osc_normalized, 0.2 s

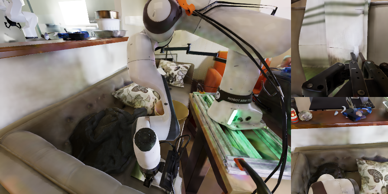R 319 176 59, -9 -18 -98, 27 94 -20, 9. Camera 319 483 681, 10 -86 -50, -99 -12 0

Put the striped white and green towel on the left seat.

[0.000, 0.000, 0.000, 0.000, 0.000, 0.000, 1.00]
